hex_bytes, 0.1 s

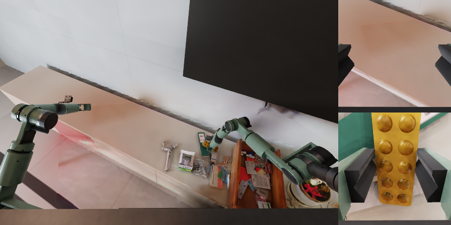R 286 953 538, -5 97 22, 45 -18 88, 38. L -442 609 564, 2 69 72, 100 -2 0, 75. Base. Camera 1000, 1 75 66, 100 -1 0

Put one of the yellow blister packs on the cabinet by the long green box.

7F77FE81380080080093A800800800800800800000800800800
